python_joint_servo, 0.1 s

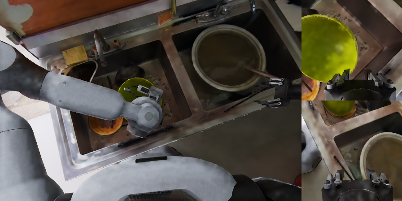R joints -149 23 111 116 21 -9 -69, 297 -415 130, 29 34 -89, 94 -26 21, 55. L joints 150 70 -94 -125 -150 7 -66, 269 -29 19, 14 -13 -98, -50 -87 4, 35. Camera 117 0 814, 27 -3 -96, -11 -99 0
right.servo_j([-2.599, 0.402, 1.937, 2.021, 0.373, -0.162, -1.209])
right.gripper.move(0.055)
left.servo_j([2.623, 1.214, -1.644, -2.175, -2.624, 0.124, -1.155])
left.gripper.move(0.035)

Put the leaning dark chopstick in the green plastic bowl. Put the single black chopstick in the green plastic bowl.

right.servo_j([-2.641, 0.272, 1.945, 2.024, 0.228, -0.115, -1.275])
right.gripper.move(0.040)
left.servo_j([2.658, 1.042, -1.606, -2.257, -2.601, -0.010, -1.138])
left.gripper.move(0.031)
